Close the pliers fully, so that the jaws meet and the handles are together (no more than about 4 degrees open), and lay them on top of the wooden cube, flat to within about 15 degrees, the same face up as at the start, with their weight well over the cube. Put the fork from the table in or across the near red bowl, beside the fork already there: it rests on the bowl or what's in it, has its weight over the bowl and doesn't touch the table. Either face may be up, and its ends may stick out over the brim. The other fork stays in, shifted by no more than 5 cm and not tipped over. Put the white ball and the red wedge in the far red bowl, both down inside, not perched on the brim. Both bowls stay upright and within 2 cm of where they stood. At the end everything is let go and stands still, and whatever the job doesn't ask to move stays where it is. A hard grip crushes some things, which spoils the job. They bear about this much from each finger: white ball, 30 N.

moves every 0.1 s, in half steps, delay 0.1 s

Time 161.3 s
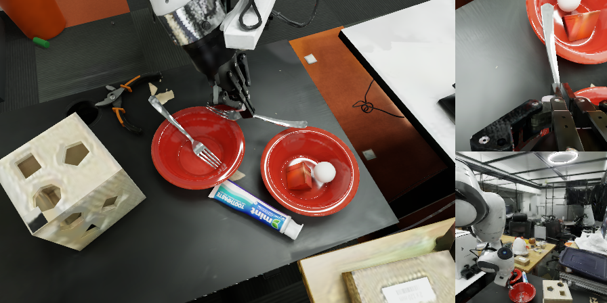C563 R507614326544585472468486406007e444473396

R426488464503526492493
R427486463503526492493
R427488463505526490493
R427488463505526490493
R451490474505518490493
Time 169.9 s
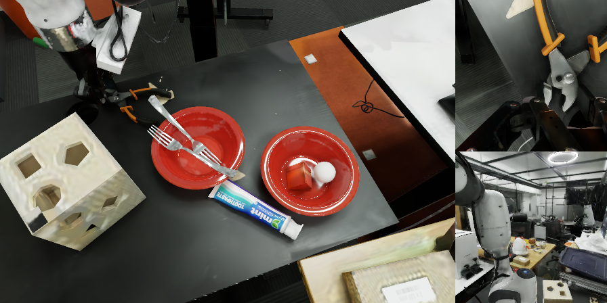C563 R432634352500600500487500401040e453469394

R503500497500500500487
R504500499500500500493
hold
hold
hold
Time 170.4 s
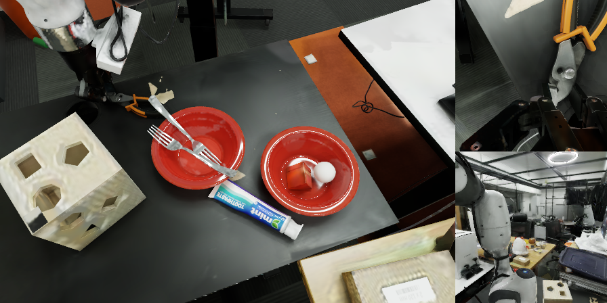C563 R432634352500600500487500401027e453469394

R503502500
R500500500
R500500500
hold
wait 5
R504496499500500500533
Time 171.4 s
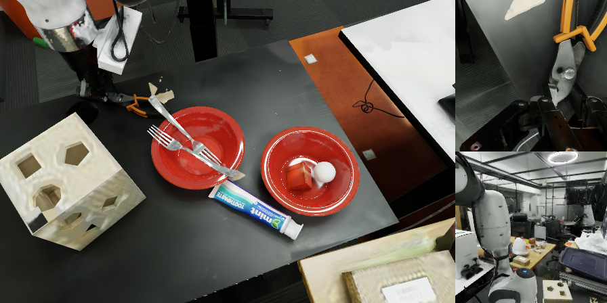C563 R432634351500600500488500401027e454469394

R506494498500500500533
R535494488500510500530
R559494480500522500521
R581492471500530500512
R593492466501534502500
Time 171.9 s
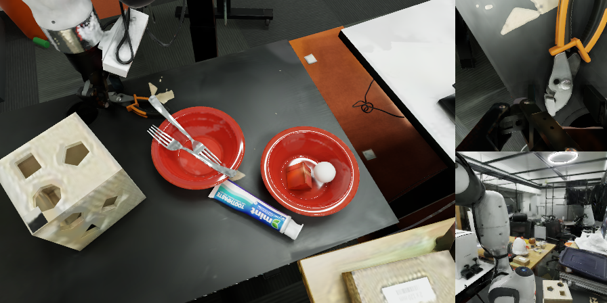C563 R437634350501600500483500402058e457469393

R565494474501526502500
R532496488501516502500
R502500499503510500500
R483502505503508500500
R480502504503506500492
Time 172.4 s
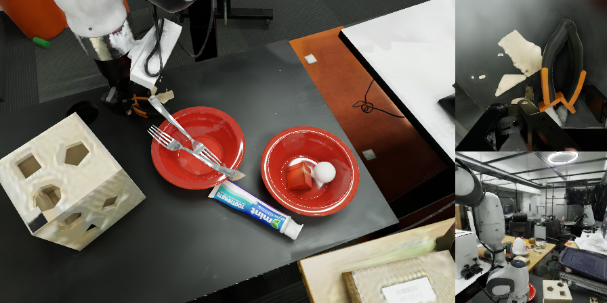C563 R449633346500600499472499404060e467469391

R487502503503504500492
R493502501503504500486
R496502501504504499492
R496500501504504499486
R496500501503502500492
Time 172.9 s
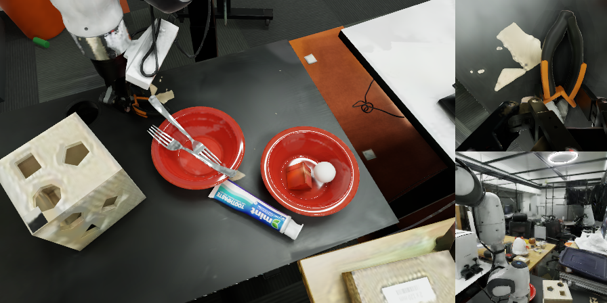C563 R447634346500600500471500404042e466469391

R497500500500502500460
R500500500500500500464
R503500500500500500466
R503500500500500500466
R494460502500500500466
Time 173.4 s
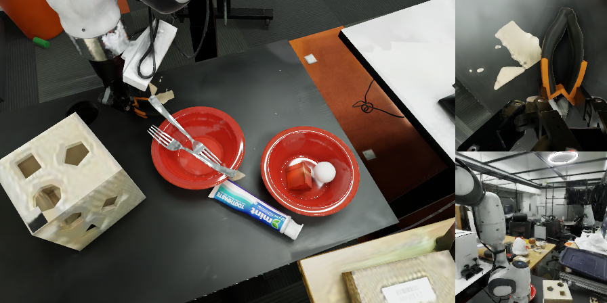C563 R447633346500600500470500405034e466468392

R484420503
R473380505
R465350512
R478372517
R493408522
R505448527502494499490
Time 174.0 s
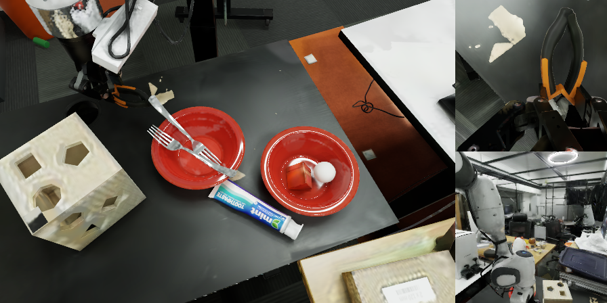C563 R441618344500600499467499406034e467458396

R508474527503492500490
R507484523503492500490
R502486514501494502490
R498484504
R496486498
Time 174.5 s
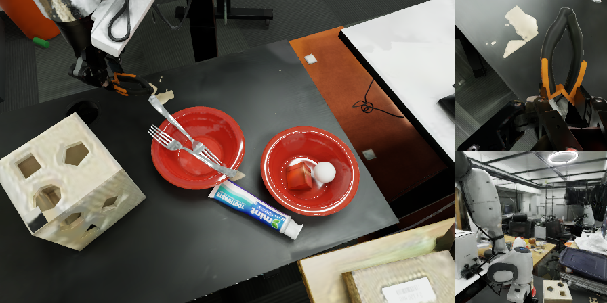C563 R442615347500600501469501405034e467454398

R496490495
R497496497
hold
R500506500
R499506498
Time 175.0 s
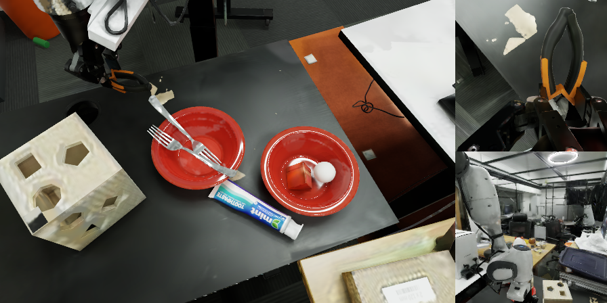C563 R442613347500600500470500405034e468452399

R500506497
R500506497
R500506497
R500506497
R500506497
R500504497
R500504497
R499504496
R499502496
R500502494
R500502494
R499502496
R500500497
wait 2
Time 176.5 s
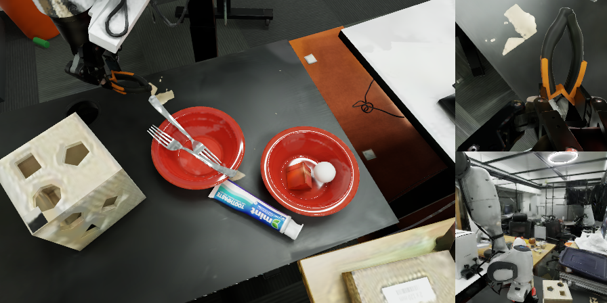C563 R441614347500600500470500405034e468452399

hold
R499454493
R500408484
R496384459
R497372439
R499394426
R496424423
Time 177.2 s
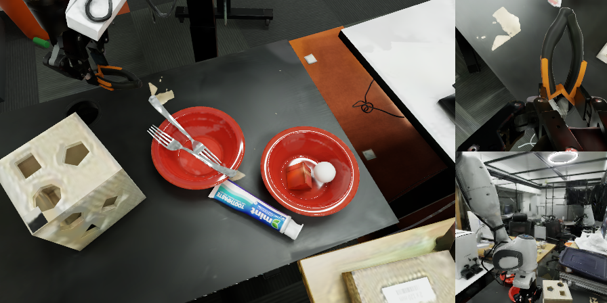C563 R440601339499600499472499404034e471447403

R492456422
R488480420
R485492417
R483500411
R482502407
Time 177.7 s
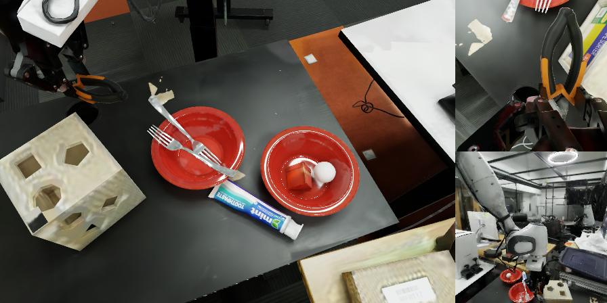C563 R440592324500600498471499404034e472446403

R482502404
R481502402
R481502402
R483504430
R483510435
